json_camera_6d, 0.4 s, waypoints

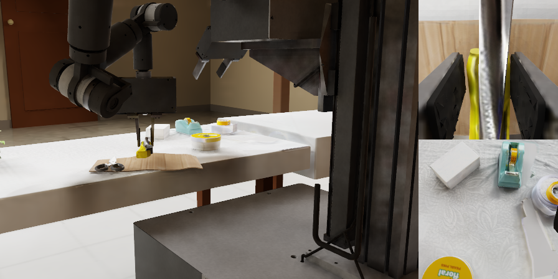R -2 -203 1315, -42 63 65, 76 -13 63, 86. L -161 3 1093, 0 97 24, 99 -3 13, 25. Camera 265, 0 -98 -19
{"right": {"position": [-0.002, -0.203, 1.315], "rotation": [-0.484, -0.763, 0.428, 0.765, -0.132, 0.631], "gripper": 0.086}, "left": {"position": [-0.161, 0.003, 1.093], "rotation": [-0.137, -0.235, 0.962, 0.991, -0.029, 0.134], "gripper": 0.025}}

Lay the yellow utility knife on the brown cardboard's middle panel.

{"right": {"position": [0.002, -0.208, 1.321], "rotation": [-0.470, -0.767, 0.438, 0.779, -0.127, 0.614], "gripper": 0.085}, "left": {"position": [-0.161, 0.011, 1.094], "rotation": [-0.135, -0.235, 0.963, 0.991, -0.036, 0.130], "gripper": 0.018}}
